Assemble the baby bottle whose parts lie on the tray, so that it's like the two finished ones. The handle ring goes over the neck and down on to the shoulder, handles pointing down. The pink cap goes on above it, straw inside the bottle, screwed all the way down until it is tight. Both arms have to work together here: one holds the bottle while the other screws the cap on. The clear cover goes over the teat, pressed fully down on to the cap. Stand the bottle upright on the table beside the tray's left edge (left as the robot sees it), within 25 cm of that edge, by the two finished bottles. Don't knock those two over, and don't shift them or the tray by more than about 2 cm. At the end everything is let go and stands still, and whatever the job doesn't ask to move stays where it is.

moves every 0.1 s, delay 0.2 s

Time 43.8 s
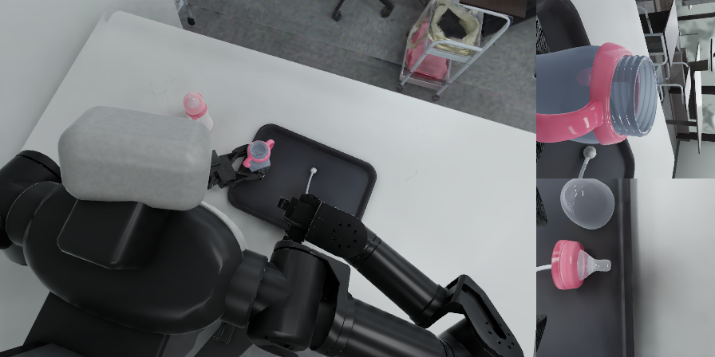C574 R524724290509597524408499539076e578641218 L499736335586529541543500410058e373692262

hold
hold
hold
R502511502500503501500
R503523504500506502500
R504534505499505502500
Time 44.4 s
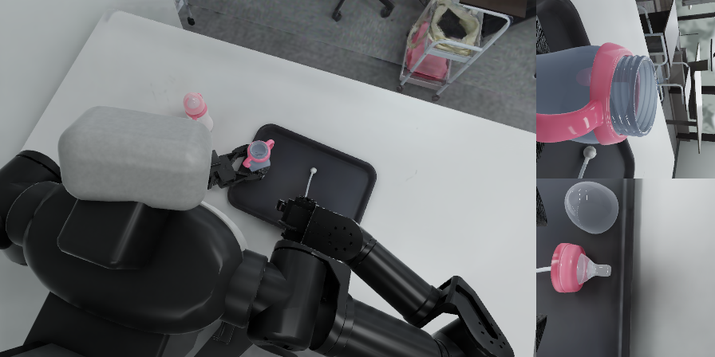C574 R524725291510596525408500539076e576646217 L499736335586529541543500410058e373692262

R503539506499503501500
R503532506
R502524504
R501512503
R500504501
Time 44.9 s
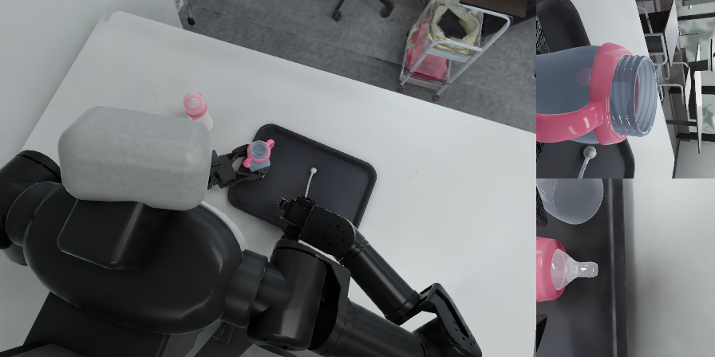C574 R525741294510597524410498543076e571655215 L499736335586529541543500410058e373692262

hold
hold
hold
R501500499500500500460
R501500499500500500460
R500500500500500500460
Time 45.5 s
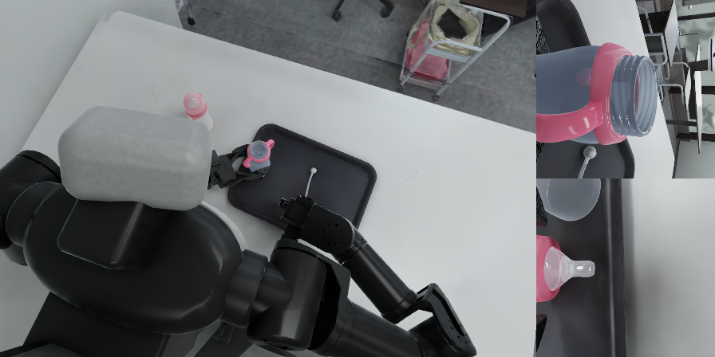C574 R525742294510597524410498543070e570657215 L499736335586529541543500410058e373692262

R500500501500500500460
R500500501500500500460
R500500500500500500460
hold
R500488500
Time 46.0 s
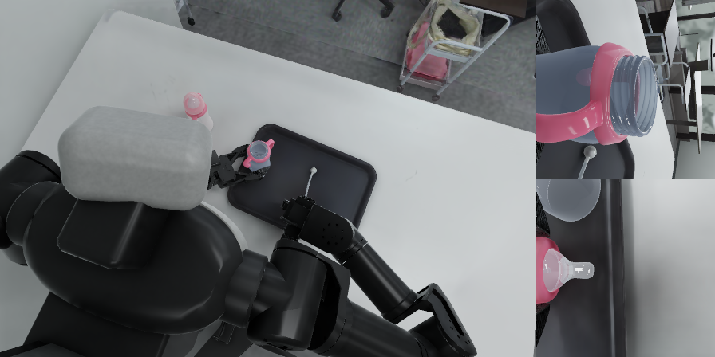C574 R525742294510597524410498543059e571656216 L499736335586529541543500410058e373692262

R500475500
R501454501
R501440501
R500445505499504507490
R498455507496508515490
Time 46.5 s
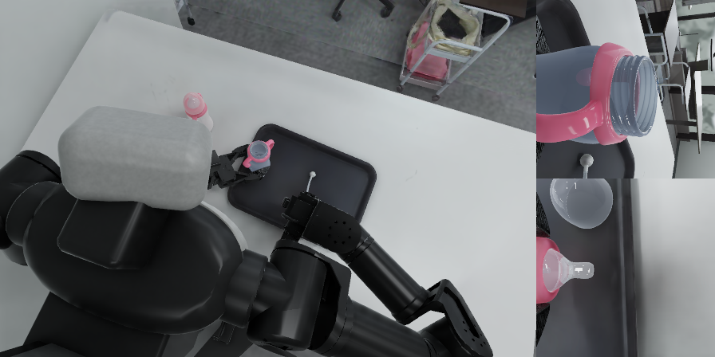C574 R525726293509597522410498544059e575648217 L499736335586529541543500410058e373692262

R496464516493513522490e509466505
R491468523492516528490e500500499
R485466535492522533490
R483461539492522532490
R484459540492522530490e494542503
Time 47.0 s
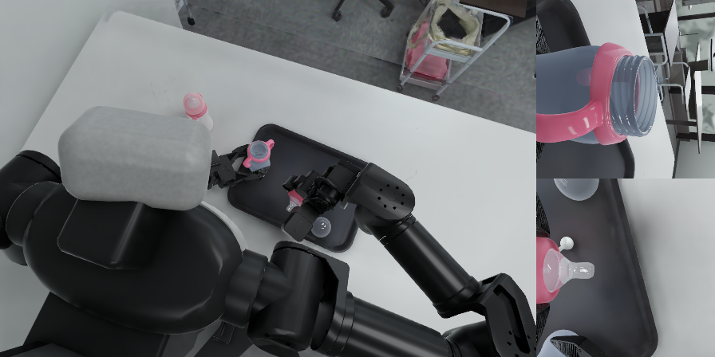C574 R516706301466593511433468567059e580635221 L499736335586529541543500410058e373692262

R470455543495522535490
R473453541495523535490
R473453539494523535490
R474454534494522534490e487532496
R474455530494522534490e484533492
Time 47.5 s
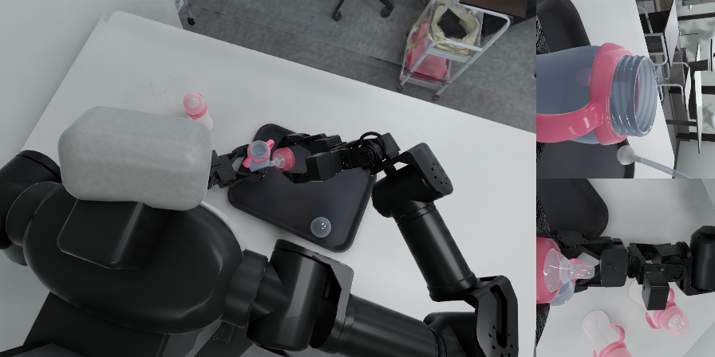C574 R504684320425562522490456589059e577646222 L499736335586529541543500410058e373692262

R476458525494522534490
R478461520493522534490
R483471514493522533490
R487479509493521531490
R492494503493516523490
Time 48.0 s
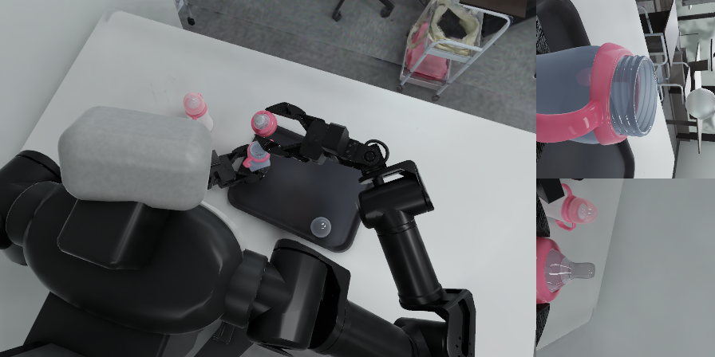C574 R493663333416515552548479585059e568660216 L499736335586529541543500410058e373692262

R496503500495511516490e469521477
R499512499497506508490e477516486
R500516500499502503490
R500511500
R500504500
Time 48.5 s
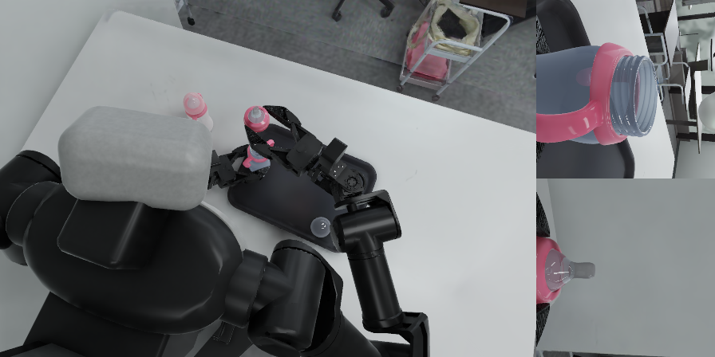C574 R491665334424500565565499576059e556670207 L499736335586529541543500410058e373692262

hold
hold
hold
hold
hold
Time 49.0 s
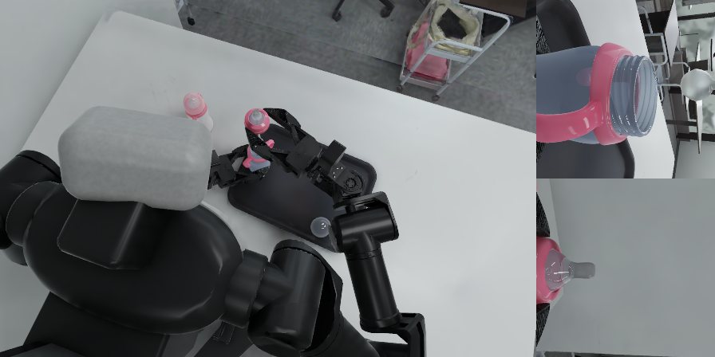C574 R491666334424500565565500576059e555671207 L499736335586529541543500410058e373692262

hold
hold
hold
R500510499
R501520498
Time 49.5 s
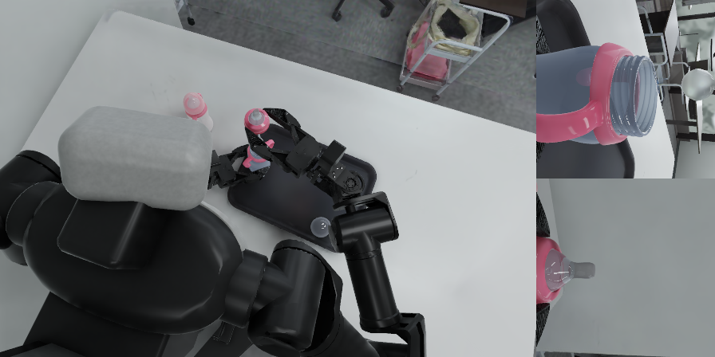C574 R491666334424500565565500576059e555671206 L499736335586529541543500410058e373692262

R500533498
R500537499
R499548501
R498557502
R498557502499500501490e472523506
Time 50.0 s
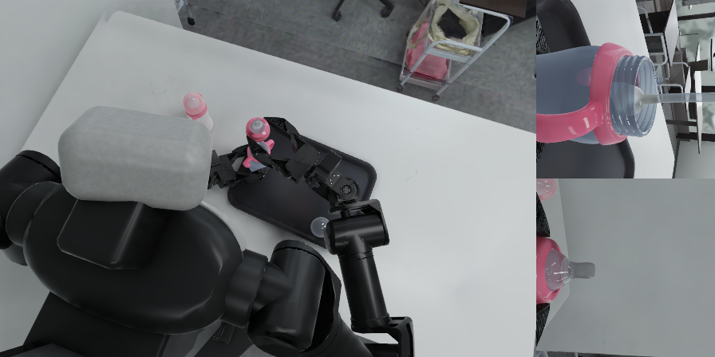C574 R491680334424499565565498576059e549675206 L499736335586529541543500410058e373692262

R498551501e472522508
R499536502
R499525502
R500511502
R500505501
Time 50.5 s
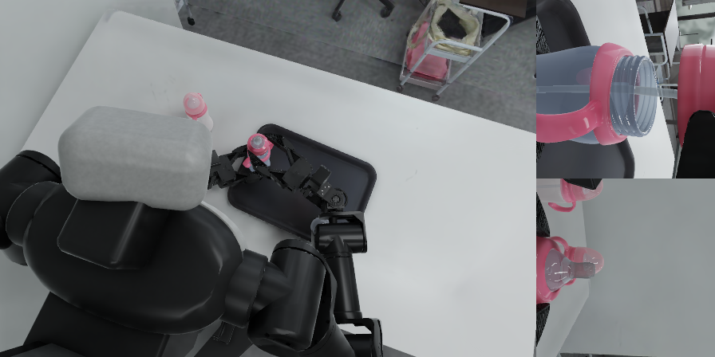C574 R491701334424499565565499576059e540682208 L499736335586529541543500410058e373692262

hold
hold
hold
hold
hold
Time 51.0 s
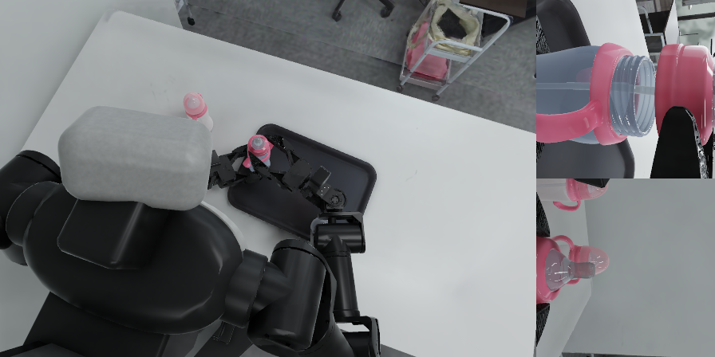C574 R491703334424499565565500576059e539683209 L499736335586529541543500410058e373692262

hold
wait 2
R500505499
R501509499500500499490
R501511499
R501510500
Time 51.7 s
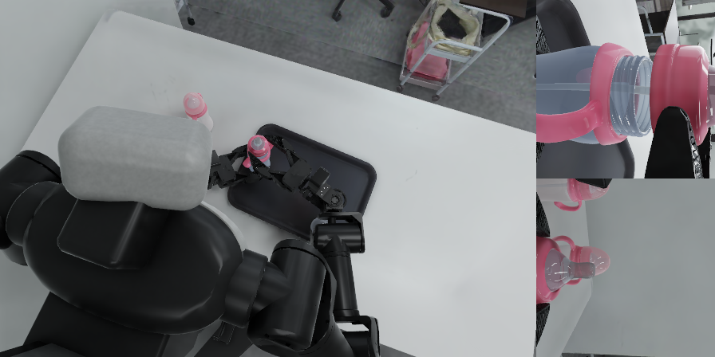C574 R491704334424500565565499576059e539683209 L499736335586529541543500410058e373692262

R500506500
R500503500
hold
hold
hold
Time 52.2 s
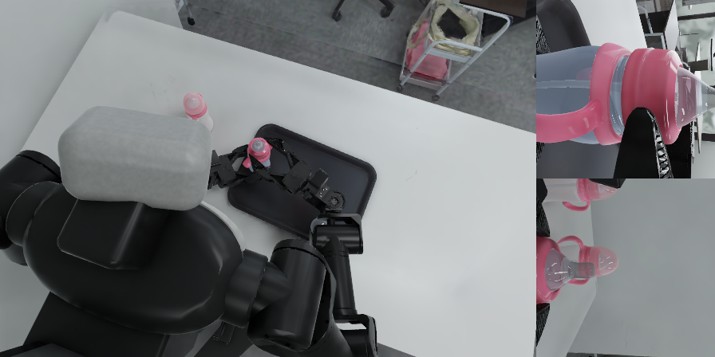C574 R491707334424500565565499576059e538684209 L499736335586529541543500410058e373692262

hold
R500500500500500500521
R500500500500500500521
R500500499497492497519
R499500499495485494509
R502497501495474488500
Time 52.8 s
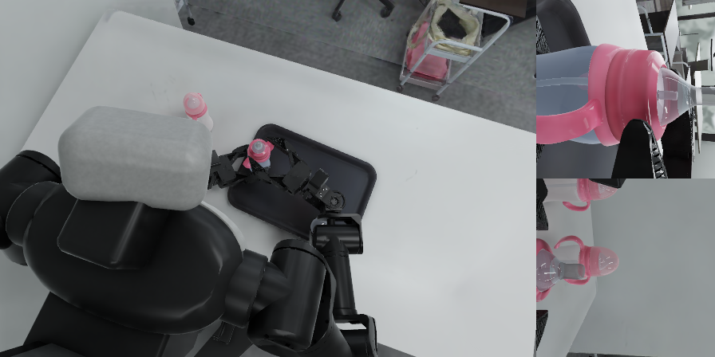C574 R490708333421502561561501579077e541683214 L499736335586529541543500410058e373692262

R500498499493465484500
R505496503496462481500
R503497504498461481500
R503500504501462480500
R502500505504462480500
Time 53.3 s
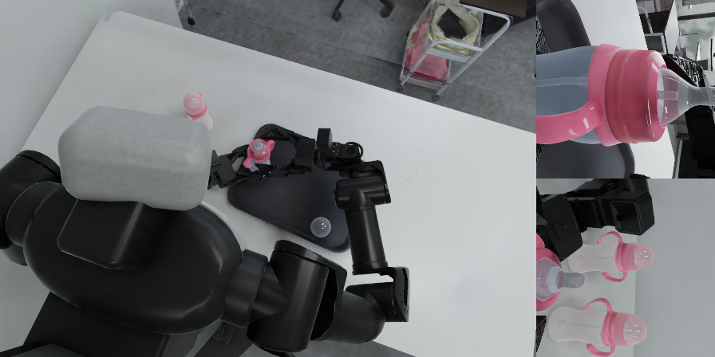C574 R491709330405531505505501600078e554678241 L499736335586529541543500410058e373692262

R502501504506461481500
R501502504507461482500
R501504503509465484500
R507506501510467484500
R505506500507475488500e495458541
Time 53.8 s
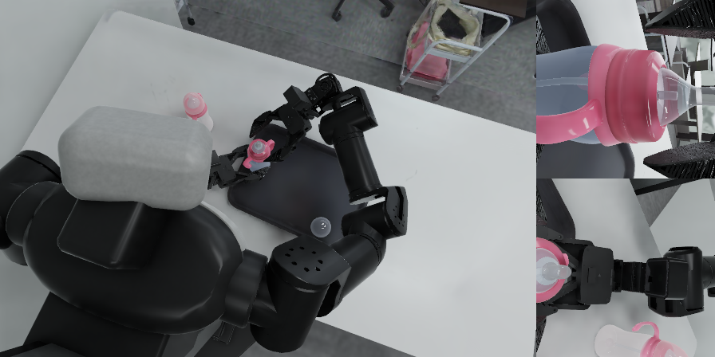C574 R491710330435560454441497580078e553667276 L499736335586529541543500410058e373692262

R504504501505483492500
R504503500502493496500
hold
hold
hold
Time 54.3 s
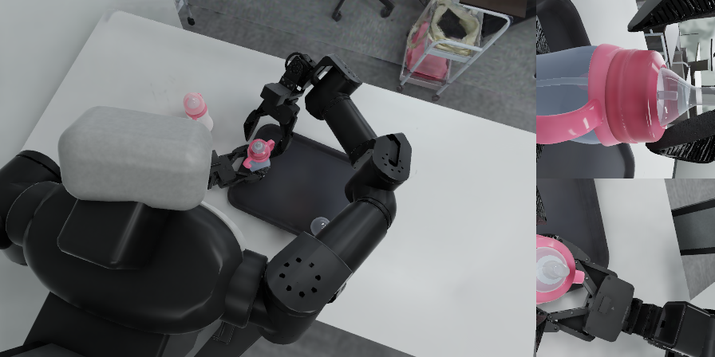C574 R492712330456571445422500562078e552653291 L499736335586529541543500410058e373692262

hold
R500500500500500500460
R499499500500500500460
R499499500500500500460
R500500500500500500460e502493502
R500500500500500500460e502493502
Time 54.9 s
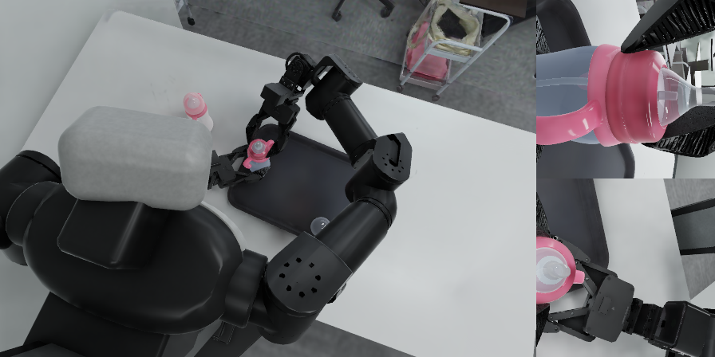C574 R492712330456571445422500562059e552653291 L499736335586529541543500410058e373692262

R500500500500500500460
hold
hold
R499500500500507500490
R499500501500515500490
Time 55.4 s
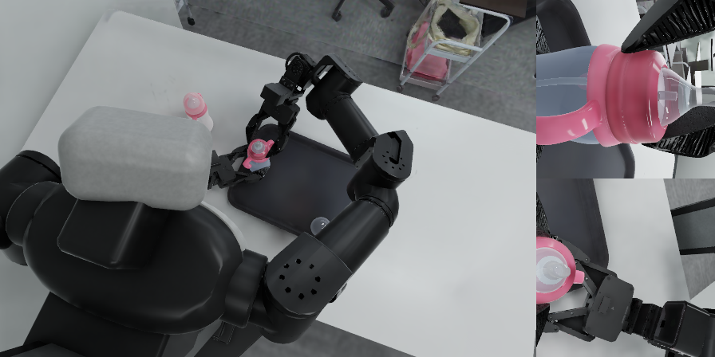C574 R492712330456571445422500562059e555651289 L499736335586529541543500410058e373692262

R500500501500525500490
R499500501501533500490e542487457
R500499500501536500490e541486449
R500499500501536500490
R500499500500536500490
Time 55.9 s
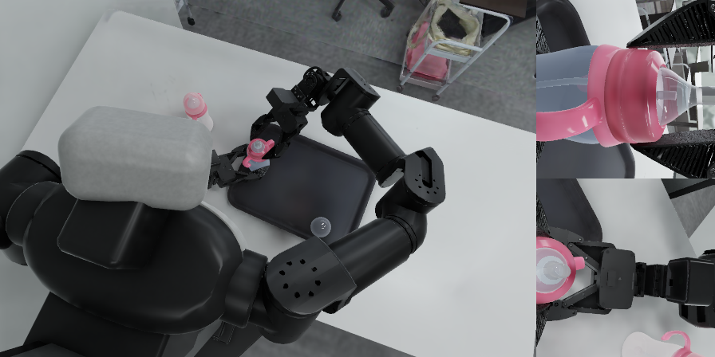C574 R491712332435571471460500592059e568648275 L499736335586530542544500410058e373692262

R500499500500536500490
R500499500501536500490
R500500500501536500490e510497457
R500500500501537500490e506500463
R500499501501537501490
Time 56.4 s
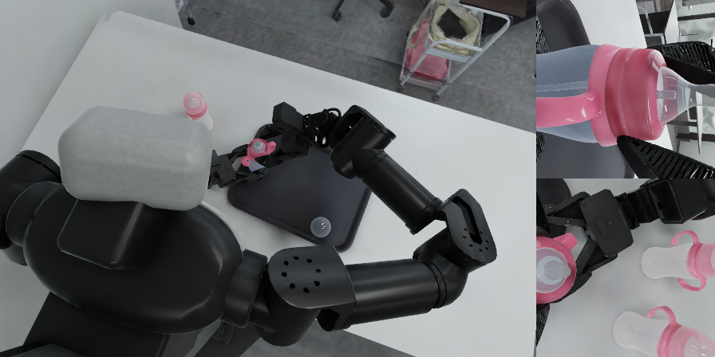C574 R491712333432571518525500597059e579643253 L499736335586529541543500410058e373692262

R501499501501536500490
R502499501500536500490
R502499501500534500490
R503499502501531500490
R503499502501523500490e492522499 L498501502
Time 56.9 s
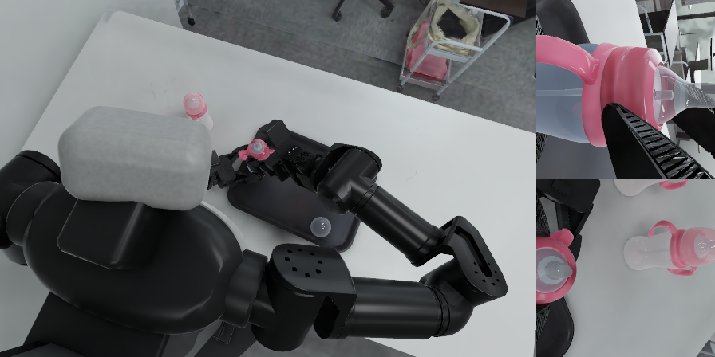C574 R492712333456571556579501561059e579645243 L499735334586529541543500410058e373692262

R503499503500516500490e492520500 L498501502
R503499504500509499490 L498501502
R503499504501503499490 L498501502
R504499503 L499501501
R504499503
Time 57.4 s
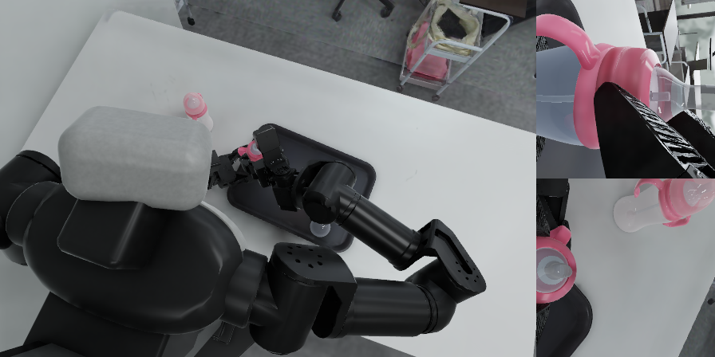C574 R491712333471571564591501541059e577652242 L499735335586529541543500410056e373692262

R504499503
R504499503
R504499502
R504499502
R504499502
R503500502
R503500502
R503500502
R503500502
R503500502
R503500502
R503500502
R503500502501501499520
R503499502501501499520
R506491493500501500518
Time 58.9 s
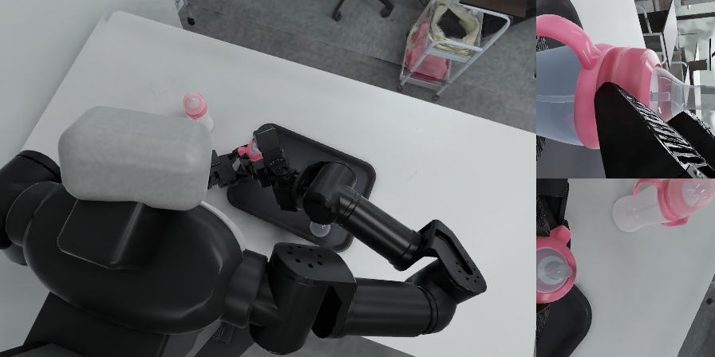C574 R492712333471571565591500541060e577651241 L499735335586529541543500410056e373692262

R504483482499499501508
R507478472497498501500
R509476467494497501500
R523497461492495500500
R535519458491494500500
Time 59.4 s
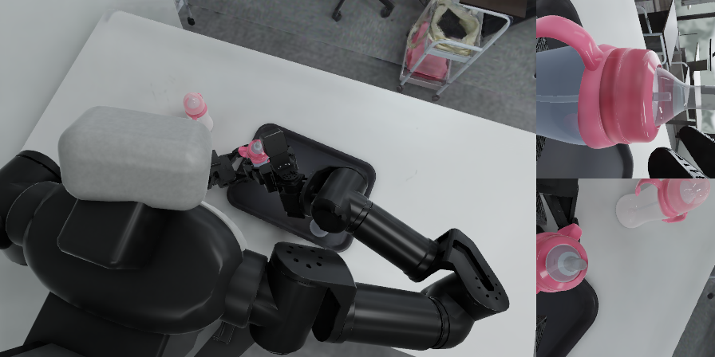C574 R498704325472573562592501540078e580639233 L499735335586529541543500410056e373692262

R543534451491497499500
R541536448493499499500
R538536442493500499500
R538533440494501499500
R539528438493503498500e487452494
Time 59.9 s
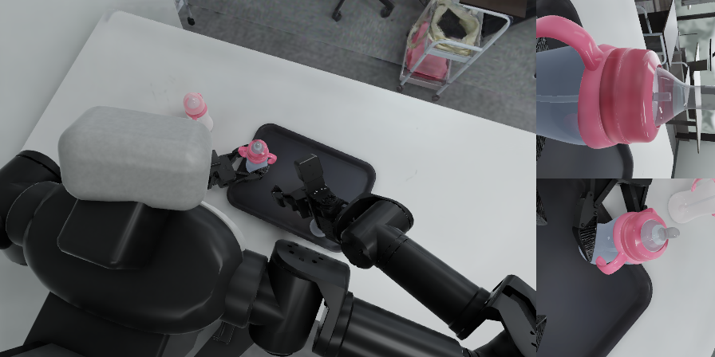C574 R519715306471578556589501545078e579612217 L499735335586529541543500410056e373692262

R540525436492505497500e488457500
R536523441491504497500
R534522446491505497500
R524516463493504498500
R515513473494503500500
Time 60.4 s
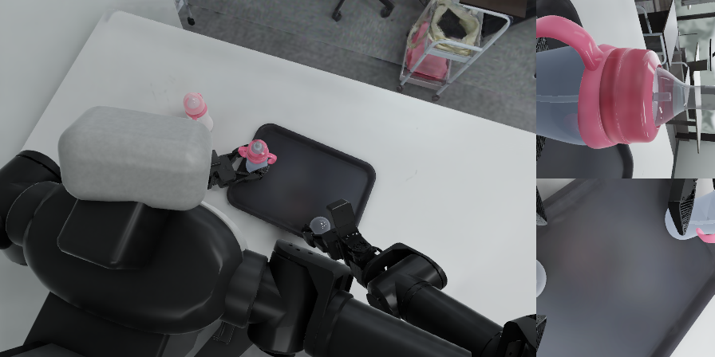C574 R540725282480584551592498539078e574594213 L499735335586529541543500410056e373692262

R504507487497501501500
R499504492
R495502495
R495502495
R495502496
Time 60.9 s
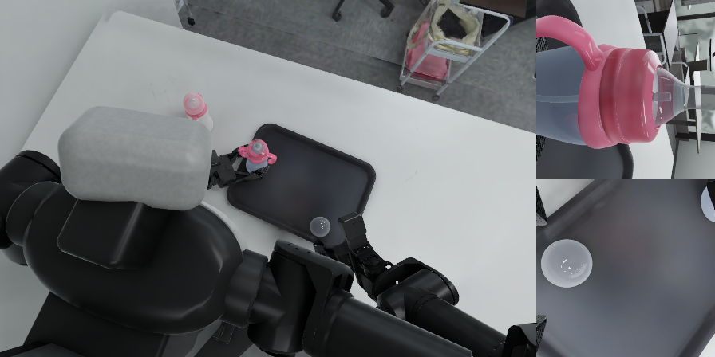C574 R545728276482586548593498537078e573592213 L499735335586529541543500410056e373692262

R496501498
R497501498
R498500499
hold
hold
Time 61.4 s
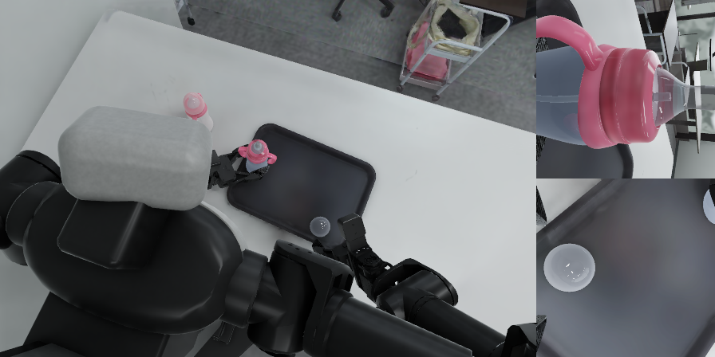C574 R544728275482586547593500537078e573593213 L499735335586529541543500410056e373692262

hold
hold
R498510506
R495520512
R492528519
R492532521
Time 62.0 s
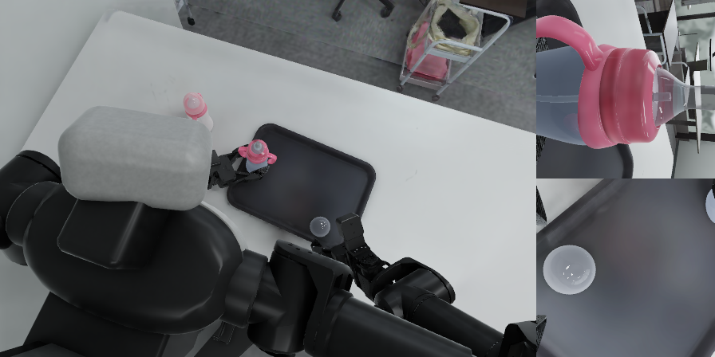C574 R543732277481587546593500537078e575598214 L499735335586529541543500410056e373692262

R494527518
R496520514
R500510508
R500503504
R502500502
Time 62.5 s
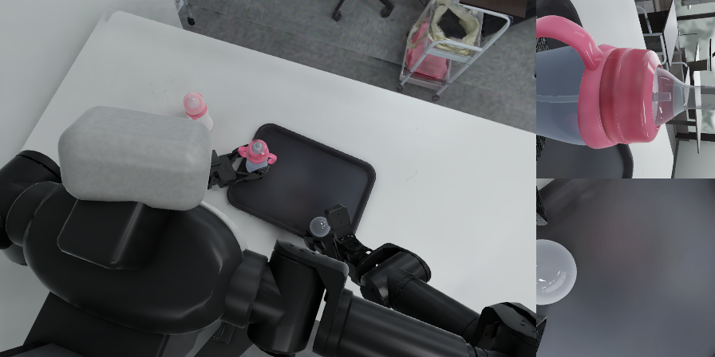C574 R539744283481586547593500537078e579613215 L499735335586529541543500410056e373692262

R501499502
R502499502
R502499502
R501500501
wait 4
R500499500500500500460
R500499500500500500460
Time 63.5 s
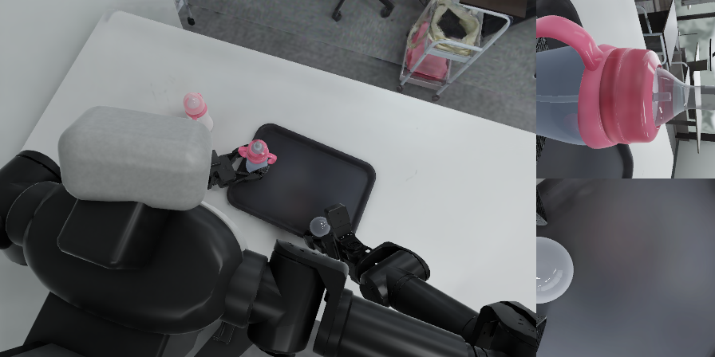C574 R540744284481586547593500537078e580614216 L499735335586529541543500410056e373692262

R500499500500500500460
R500500500500500501460
R500500500500500501460
R501500499499500500460
hold
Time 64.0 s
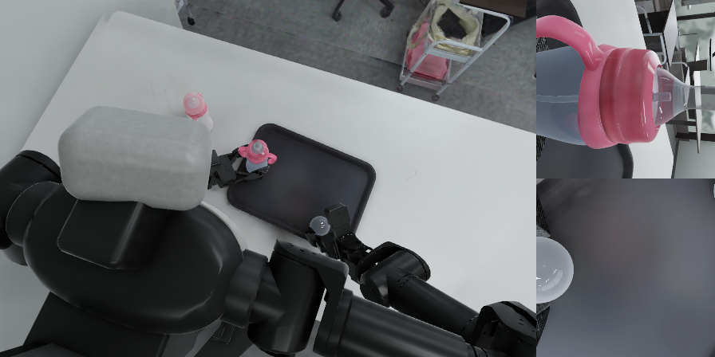C574 R540743284481586547593500537059e580614216 L499735335586529541543500410056e373692262

hold
hold
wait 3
R500487500
R500474500
R490460513500497501490
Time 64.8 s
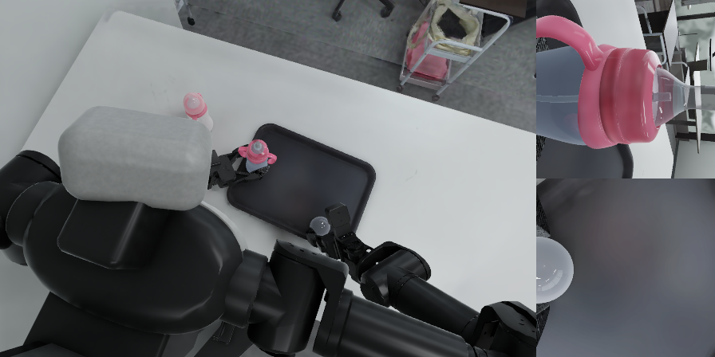C574 R540742283481587546593501537059e579611215 L499735335586529541543500410056e373692262

R480452525499493502490
R469450541501491502490
R465453547502492502490
R459455550503493503490
R460455551504494503490
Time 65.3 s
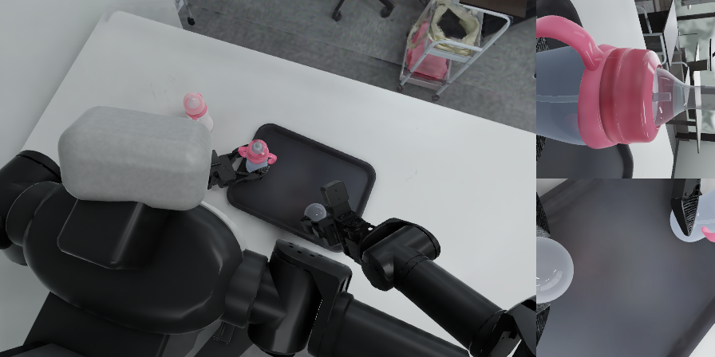C574 R530722294474588541589505545059e578607217 L499735335586529541543500410056e373692262

R460455552504494503490e513559529
R460455552504494502490
R458454555505495502490
R457455553504495502490e487574583
R457463550503495501490e480549587
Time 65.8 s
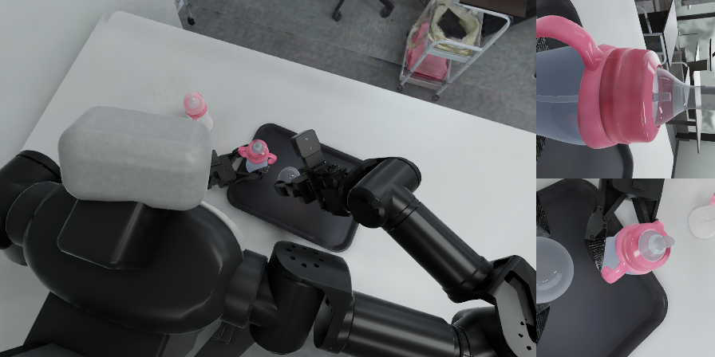C574 R510702316468586539585508553059e581631234 L499735335586529541543500410056e373692262

R455469550503496501490
R472499529501497498490
R485524512500498497490
R494532500
R495528496
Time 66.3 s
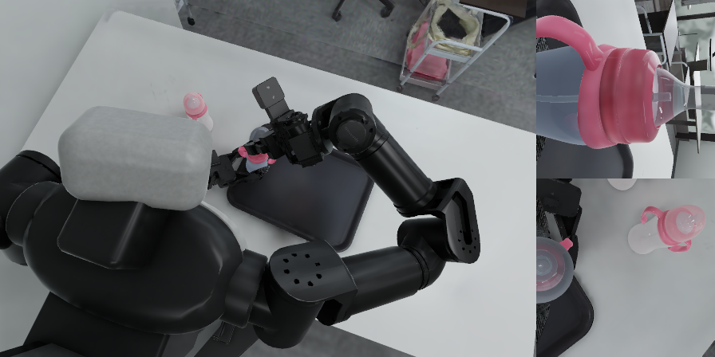C574 R494695334467585541582504557059e574648263 L499735335586529541543500410056e373692262

R498515497e501502495
R498505497e503496498
hold
hold
hold
